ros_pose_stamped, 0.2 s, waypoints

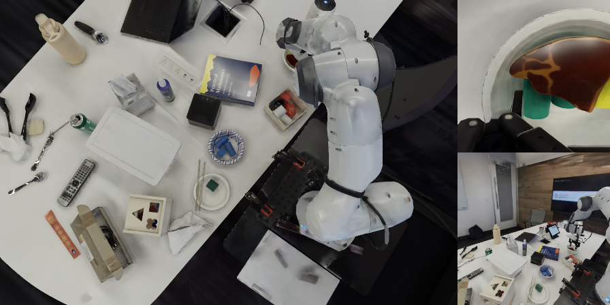R 382 -531 69, 0 1 -100, 94 -34 0, 77. Camera 258 185 1269, 10 -16 -98, -81 -58 1
pose: {position: {x: 0.3825, y: -0.5314, z: 0.0692}, orientation: {x: -0.818, y: -0.576, z: -0.002, w: 0.002}}
gripper: {position: 0.0772}

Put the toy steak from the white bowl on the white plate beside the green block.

pose: {position: {x: 0.3838, y: -0.5350, z: 0.0550}, orientation: {x: -0.813, y: -0.582, z: -0.003, w: 0.000}}
gripper: {position: 0.0776}
